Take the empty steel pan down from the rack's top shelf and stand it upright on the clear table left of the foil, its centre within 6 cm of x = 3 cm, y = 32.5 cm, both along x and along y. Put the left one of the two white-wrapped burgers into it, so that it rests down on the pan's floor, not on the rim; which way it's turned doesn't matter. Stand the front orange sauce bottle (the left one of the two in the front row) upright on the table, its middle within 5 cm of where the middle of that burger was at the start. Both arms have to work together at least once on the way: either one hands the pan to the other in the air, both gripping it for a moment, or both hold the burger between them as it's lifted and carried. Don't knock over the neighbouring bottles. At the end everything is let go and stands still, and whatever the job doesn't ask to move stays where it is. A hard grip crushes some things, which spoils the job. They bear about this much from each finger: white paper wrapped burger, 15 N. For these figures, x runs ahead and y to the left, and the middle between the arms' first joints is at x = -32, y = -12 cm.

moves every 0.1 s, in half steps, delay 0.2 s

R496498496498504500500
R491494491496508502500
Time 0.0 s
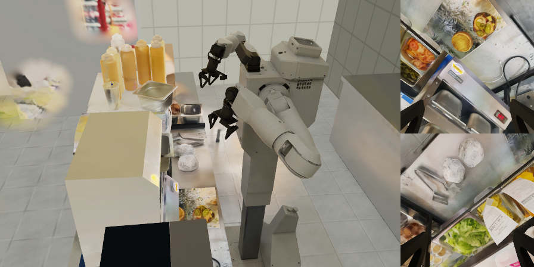C534 R511730712471595492446477419089e561703815 L522730590470596500571522433089e590702498

R479488484489516505500
R472484477485522507500
R465480471481528506492
R461478466479530506492
R457478466479532508492
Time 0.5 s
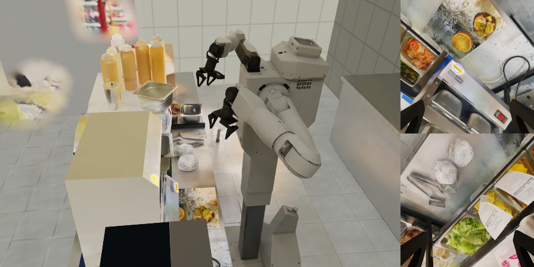C534 R505727708467593486435467432085e559699815 L522730590470596500571522433089e590702498

R459478468481532506500
R459478466481532506493
R457478466479532506495
R459482466479532506493
R461482468481532506500
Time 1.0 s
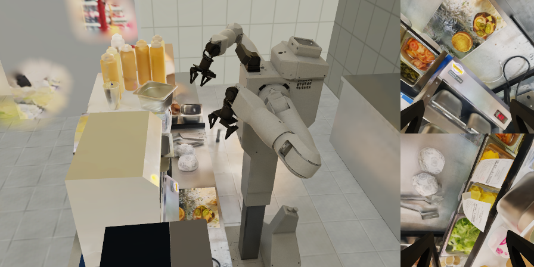C534 R495721699456587479422451462072e554688812 L522730590470596500571522433089e590702498

R461482468481532506494
R461482466482532504500e518358457
R451470463475540508493e531326443
R437450460472550516495e533310427
R444458475479544514500e535330431
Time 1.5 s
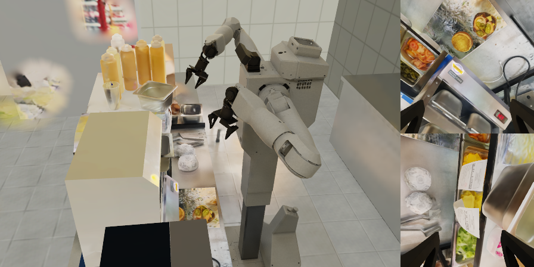C534 R488719691452584474416447485061e550675807 L522730590470596500571522433089e590702498

R446462481481546512500e522358434
R447462483483544512500e510386439
R455466482485536511500e501410444
R471482487491524507500e506430454
R483490490498514504493
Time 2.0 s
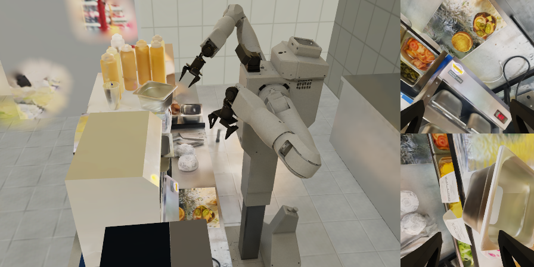C534 R478712685440576475420442518058e552654798 L522730590470596500571522433089e590702498

R489490493498510504493
R489492493496508504500e517452467
R491498493496506502500e526440460
R492490495502506504500
R493482491501504508500
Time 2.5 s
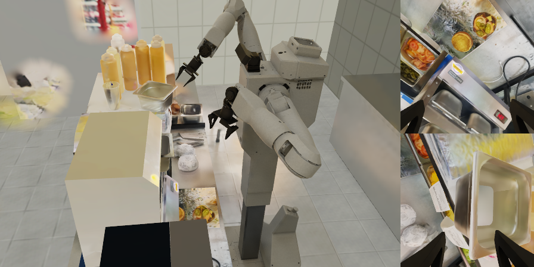C534 R475712682437574478423443529051e554642789 L522730590470596500571522433089e590702498

R492494497500506504500e524452462
R492500497498506502500e531442453
R494492497
R498484496503500506500
R500496502
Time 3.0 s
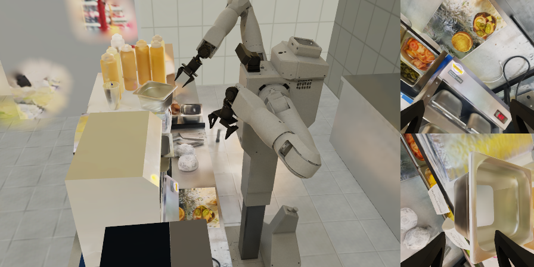C534 R473710681435572478425442533051e557633783 L522730590470596500571522433089e590702498

R500500504
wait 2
R492510503
R484520503
R470542499502498498500e475480468
R460556498e460480458
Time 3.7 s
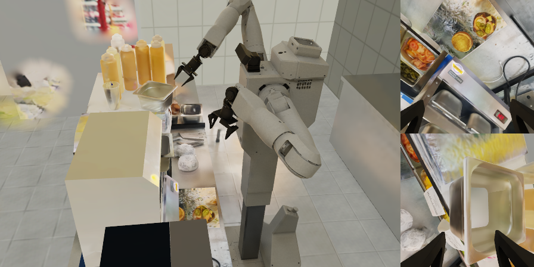C534 R472710681433572479426441533051e557631779 L522730590470596500571522433089e590702498

R472540497
R475538492
R467538493
R474532496
R482532494
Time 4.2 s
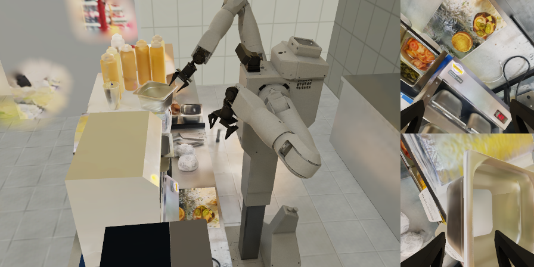C534 R463720680433571478426441533051e549629774 L522730590470596500571522433089e590702498

R481526490
R483520490
R492516495
R494506497
R496502498500498502460
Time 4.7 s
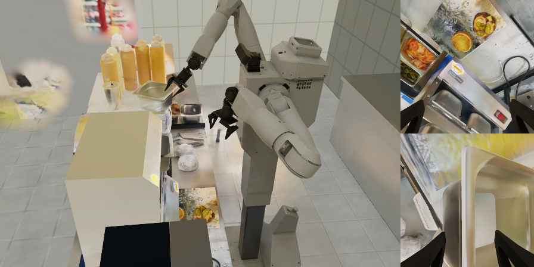C534 R460726679435573479425442533051e542630771 L522730590470596500571522433089e590702498

R498500498500498502460
R500502498500498500464
R500502498500500500485
R500500498500500500488
R500502498500500500488
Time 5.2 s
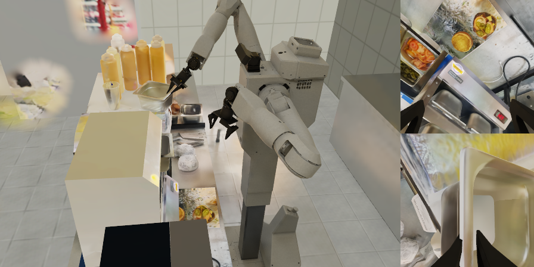C534 R459726679434572479426441532013e542630771 L522730590470596500571522433089e590702498

R500502500500498500488
R502494500
R504482498
R506470501
R506460503
R502464502
R496472500
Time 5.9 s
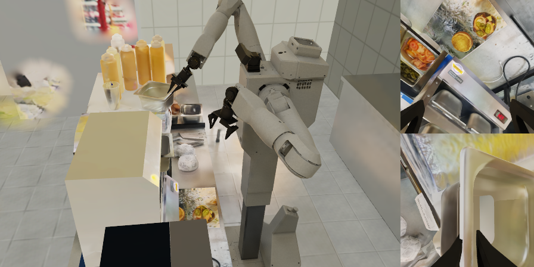C534 R461724679437574478423444531013e543630771 L522730590470596500571522433089e590702498

R494482497
R494486499
R494486499
R494486499
R494486499
R494488499
R496492502
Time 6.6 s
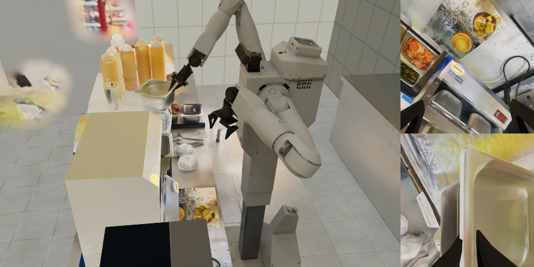C534 R461722679436573478424443531013e546629772 L522730590470596500571522433089e590702498

R498496502
hold
hold
hold
R508500503500496500490
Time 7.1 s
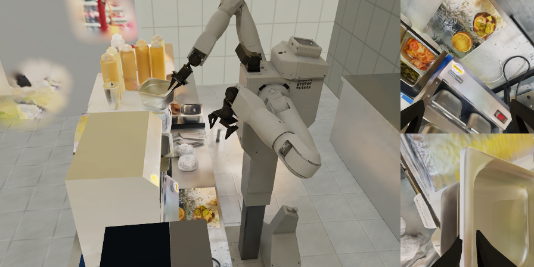C534 R460721679435572478425442531013e547630773 L522730590470596500571522433089e590702498

R516502505502492500490
R537504511500482502490
R551506517500474502490
R564504522498468504490
R570504523498464504490
R549496511496476504490
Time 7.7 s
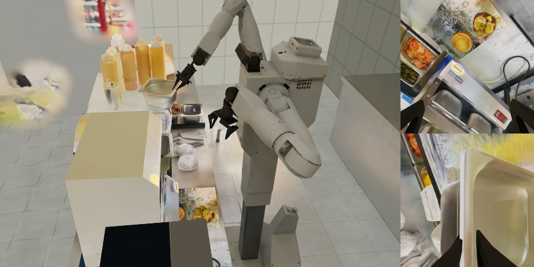C534 R469723683438572469422440516013e554634781 L522730590470596500571522433089e590702498

R549494511498476504490
R559500518499466506490
R551500517500474504490e559548552
R557498513497472506490e565558554
R563496516497466508490
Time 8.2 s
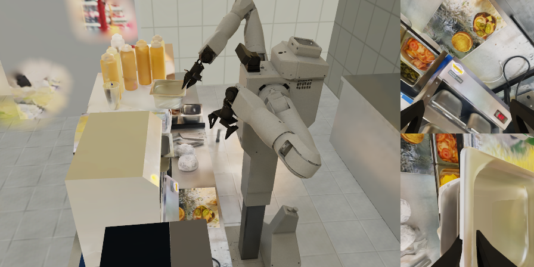C534 R483724688446570454422437496013e570644795 L522730590470596500571522433089e590702498

R553498515498472504490e569540535
R565498516498466504490e582540530
R572498521499462506490
R559498516499470506490e579524515
R569502518499464506490e587524510
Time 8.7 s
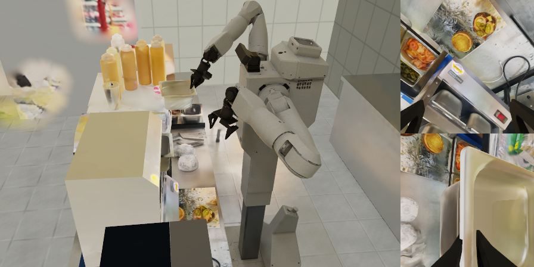C534 R493725693454569443426435482013e583652802 L522730590470596500571522433089e590702498

R578508523499458506490e596520503
R559504518499470506490e572512499
R555522513499472506490e550512501
R552540507500472504490
R536536499498482500490
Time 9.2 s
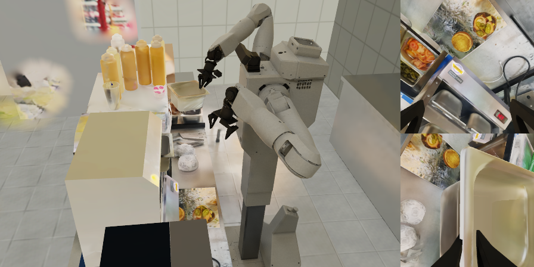C534 R507729697468566432438431462013e597657805 L522730590470596500571522433089e590702498

R527544492498488498490
R521556486496486500490
R529576487494484495490
R525550486495490493490
R522546484496490496490
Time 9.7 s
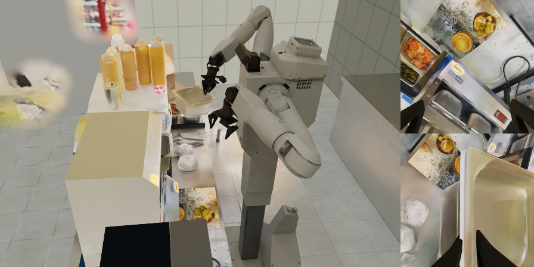C534 R511741697475566429444430455013e596662807 L522730590470596500571522433089e590702498

R519556486496488498490
R526576484495488493490
R521556486495492493490
R520550484494490495490
R519560486496488498490
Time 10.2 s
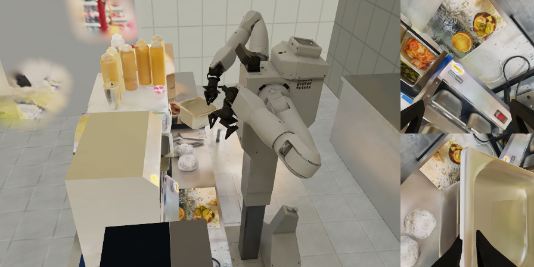C534 R516756694483565426448430451013e585673812 L522730590470596500571522433089e590702498

R525574486496488496490
R524554484495492493490
R522550484494490495490
R522560484494488497490
R526574484494488495490
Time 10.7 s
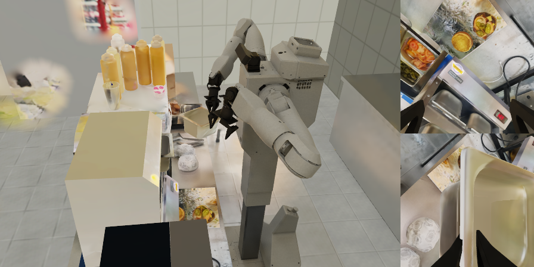C534 R519770693489564424454429447013e577687816 L522730590470596500571522433089e590702498

R526552484495492493490
R523544474494490495490
R519552468496488496490
R521566464497486494490
R523558446495488493490
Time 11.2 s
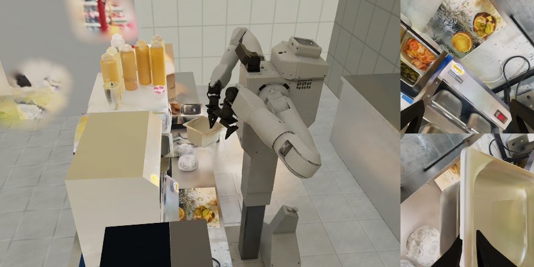C534 R522786690497563423459429443013e572705817 L522730590470596500571522433089e590702498

R520546434494488495490
R515542425494488495490e482650476
R512540419496488496490e483660464
R510538417497490494490e484658456
R512526431496492496490e488624461
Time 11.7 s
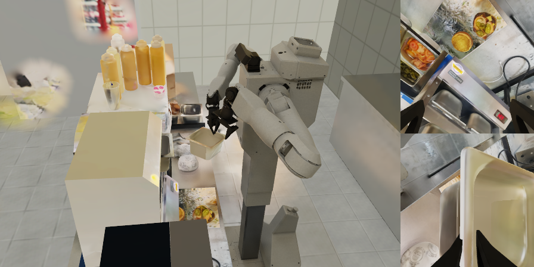C534 R523797679504564423463430440013e568732814 L522730590470596500571522433089e590702498

R509522427496492496490e486622455
R509512445494494495490e489588465
R510506459494496495490e494558473
R508510455496494498490
R509510467500494498490
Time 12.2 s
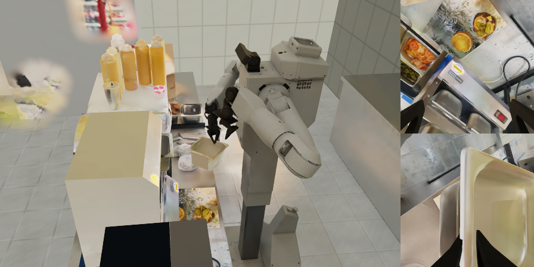C534 R524802667509563423464430439013e565754806 L522730590470596500571522433089e590702498

R507510446496494498490
R508514434496490496490
R505514444498492498490
R504508434496492498490
R508510430496490498490
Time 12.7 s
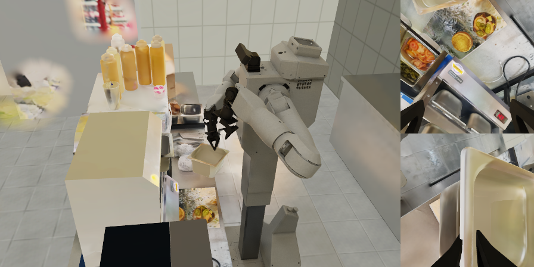C534 R524808657513564424466431436013e562767797 L522730590470596500571522433089e590702498

R501520424498490498490
R504506438496492498490e485562440
R506498438498490498490e484556436
R504502430498490498490
R501508420500488496490
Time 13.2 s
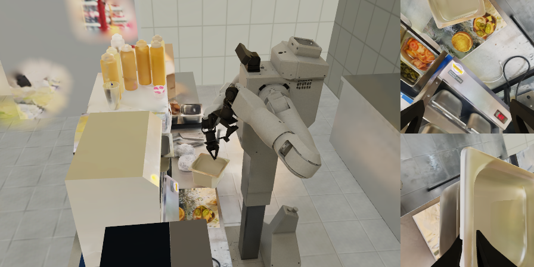C534 R523813642519565426471432433013e556783781 L522730590470596500571522433089e590702498

R504496434496490498490
R502490436496490500490
R500496434500490500490
R497504423504488498490
R502490432498490498490
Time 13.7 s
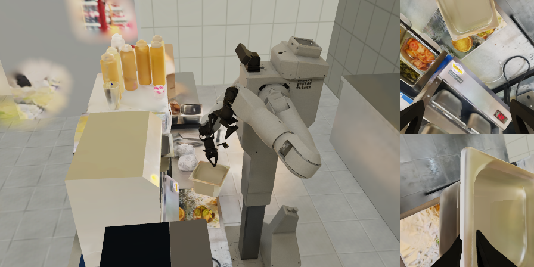C534 R522817629524567430475434429013e551792767 L522730590470596500571522433089e590702498

R504486432496490498490e478528430
R502494432500490498490e479528424
R501506424504488498490
R506490434498490498490
R504486434496490498490
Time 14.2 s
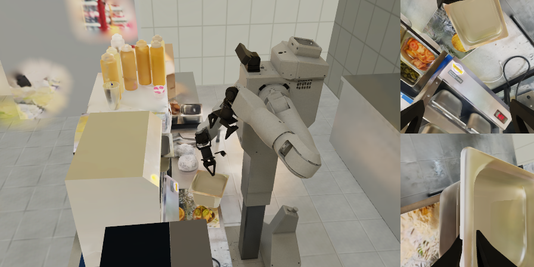C534 R520819611530569434481436425013e543798748 L522730590470596500571522433089e590702498

R500494432500488498490
R497506427504488498490
R504490436498490500490
R506486434498490500490
R504498432502488498490
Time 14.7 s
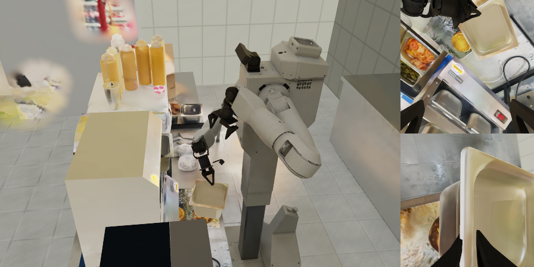C534 R519819596535570437487437423013e536800730 L522730590470596500571522433089e590702498

R499504426504488498490e482502410
R506490436498490498490e493502429
R510490435496488498490
R506504432500488498490
R497514429504488498490
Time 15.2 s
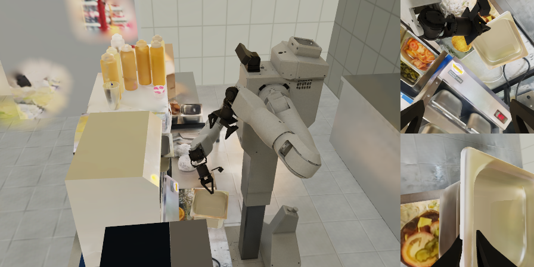C534 R518821583540571441493439421013e532800715 L522730590470596500571522433089e590702498

R500518432500488498490
R506528434498488498490
R508528455500492498490
R508534475500494498490
R510532483496494498490
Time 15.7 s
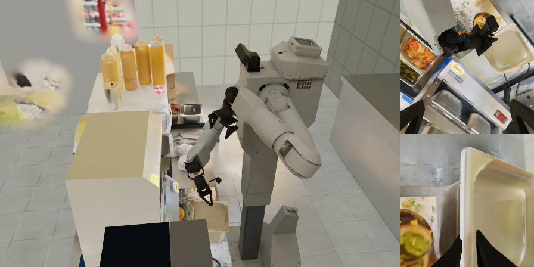C534 R516831569543573447499442418013e529798701 L522730590470596500571522433089e590702498

R507534487
R511528491
R515518491
R515512491
R517510492
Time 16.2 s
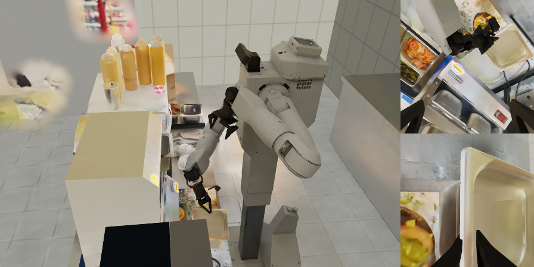C534 R515840567544573448501442419013e530798697 L522730590470596500571522433089e590702498

R515508493
R515506493e492496497
R514506495e490494499
R510508499
R504510502
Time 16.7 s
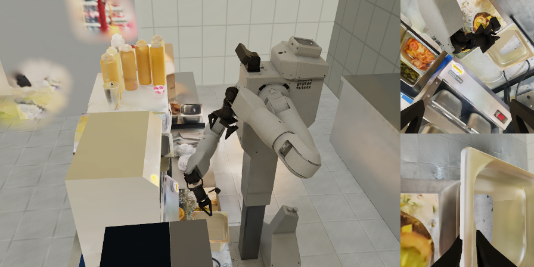C534 R517842566545572447500440420013e530798697 L522730590470596500571522433089e590702498

R504508502502498498540
R508506505502498498540
R508502503502498498537
R510502503502498498516
R510502503
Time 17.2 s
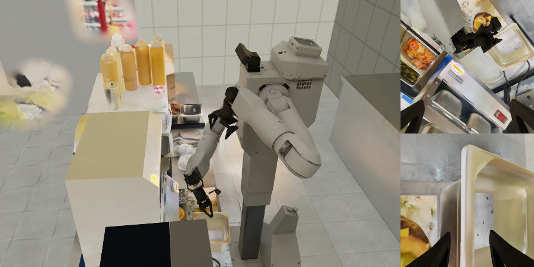C534 R516843566545571446500440420053e530798696 L522730590470596500571522433089e590702498

R508502503
R506500503
R504500502
R504502500
hold
